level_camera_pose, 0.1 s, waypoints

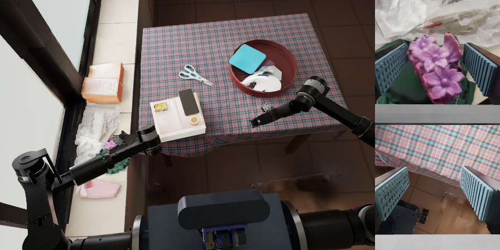R 288 1047 529, -15 94 31, 90 0 43, 59. L -382 1154 470, -69 64 34, 44 0 90, 63. Camera 1212, -2 90 44, 100 2 0
R572762382485594531590500543059 L404789368431564534544500590063

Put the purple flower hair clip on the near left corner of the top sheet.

R572762382485594531590500543060 L404786368431564534544500590059
